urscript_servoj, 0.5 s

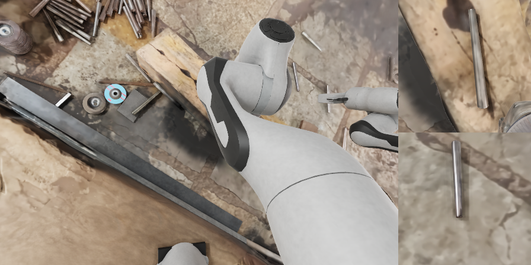R joints 16 40 -2 -115 -16 173 71, 623 -240 163, 32 3 -95, 9 -100 -1, 46. L joints -4 21 -9 -113 -5 124 11, 560 288 303, -18 -9 -98, 42 -91 0, 47. Camera 390 542 883, 10 -24 -96, -3 -97 24
servoj([0.2863, 0.6996, -0.0267, -2.0071, -0.2836, 3.0199, 1.2449]) # right
rq_move(104) # right
servoj([-0.0684, 0.3638, -0.1492, -1.9737, -0.0869, 2.1677, 0.1977]) # left
rq_move(103) # left

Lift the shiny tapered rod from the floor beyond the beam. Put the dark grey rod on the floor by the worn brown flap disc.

servoj([0.3203, 0.8184, -0.0504, -1.8745, -0.2846, 3.0411, 1.2624]) # right
rq_move(103) # right
servoj([-0.0722, 0.4148, -0.1473, -1.9083, -0.1067, 2.1374, 0.1529]) # left
rq_move(104) # left
